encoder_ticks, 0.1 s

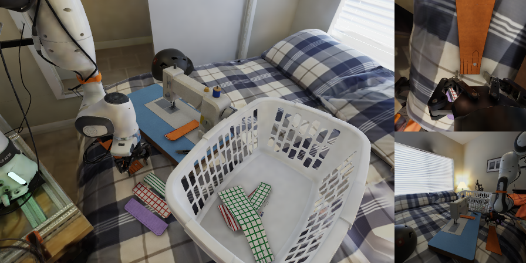R joints -24 33 -4 -151 10 184 59, 323 -209 18, -3 -4 -100, 99 -11 -2, 73. Camera 91 -713 732, 55 45 -70, 65 -76 2
1774,2424,2003,333,2166,4140,2723,73

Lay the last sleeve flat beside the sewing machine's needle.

1776,2421,2001,330,2167,4138,2724,74
